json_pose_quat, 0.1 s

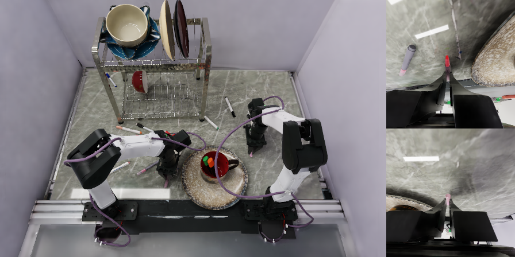R 256 -265 24, 2 2 -100, -1 -100 -2, 10. L 137 91 21, 0 -4 -100, -26 -97 4, 10. Camera -184 8 956, 51 -2 -86, -1 -100 2
{"right": {"position": [0.256, -0.265, 0.024], "rotation": [0.010, -1.000, 0.003, -0.009], "gripper": 0.010}, "left": {"position": [0.137, 0.091, 0.021], "rotation": [0.020, 0.991, -0.129, 0.003], "gripper": 0.010}}

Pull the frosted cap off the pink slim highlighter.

{"right": {"position": [0.241, -0.271, 0.015], "rotation": [-0.002, -1.000, -0.005, 0.012], "gripper": 0.000}, "left": {"position": [0.137, 0.098, 0.015], "rotation": [-0.001, 0.992, -0.125, 0.001], "gripper": 0.000}}
